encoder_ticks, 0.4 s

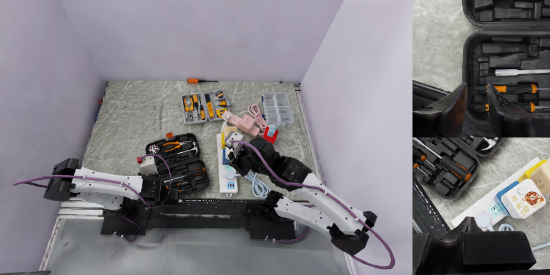R joints 52 41 51 -47 -4 -3, 131 -121 225, 44 68 -59, 84 -54 0, 0. L joints -89 69 41 -78 -43 -113, 93 183 88, 68 20 -70, 30 -95 2, 26. Camera -192 -40 976, 50 1 -87, 2 -100 0
2635,2514,2632,1512,1999,2010,0,1034,2834,2515,1160,1558,759,26

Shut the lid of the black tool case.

2800,2582,2570,1693,2137,2119,0,1037,2837,2465,1185,1548,750,26
